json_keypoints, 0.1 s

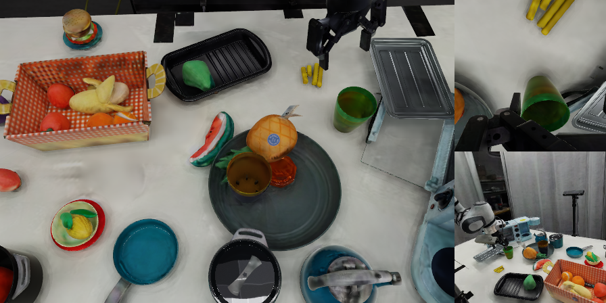R 507 183 126, 22 19 -96, -43 90 9, 88. Camera 954 -43 617, -45 0 -89, 0 100 -1
{"arm": {"points": [481.2, 160.0, 240.8, 530.5, 134.9, 121.5, 483.9, 231.9, 130.7]}}

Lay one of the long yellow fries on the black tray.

{"arm": {"points": [467.7, 165.3, 228.5, 497.5, 124.3, 107.1, 462.2, 226.2, 112.0]}}
